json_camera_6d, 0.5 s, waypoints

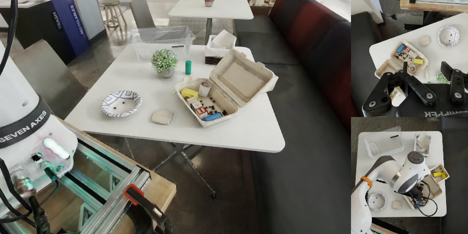R 56 -339 344, -9 84 54, -89 -31 33, 70. Camera 441, -2 -71 -70
{"arm": {"position": [0.056, -0.339, 0.344], "rotation": [-0.445, 0.447, -0.776, -0.891, -0.308, 0.333], "gripper": 0.070}}

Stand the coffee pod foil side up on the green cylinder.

{"arm": {"position": [0.101, -0.250, 0.526], "rotation": [-0.641, 0.380, -0.667, -0.753, -0.482, 0.449], "gripper": 0.070}}
